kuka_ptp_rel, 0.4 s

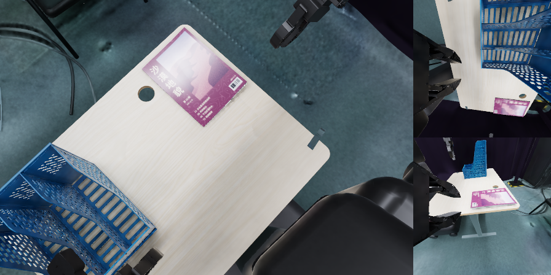R joints -96 -71 121 -67 -103 63 46, 383 -413 140, 10 69 -72, -11 -71 -70, 41. L joints -26 96 -43 -141 153 35 42, 228 190 194, 3 -44 -90, 5 -90 44, 45. Camera 207 39 993, 15 -16 -98, -72 -70 0

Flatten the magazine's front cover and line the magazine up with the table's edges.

R: PTP_REL {A1 0.69, A2 0.51, A3 -0.12, A4 0.44, A5 0.29, A6 -0.36, A7 0.79}
R: GRIP(41.6)
L: GRIP(44.6)
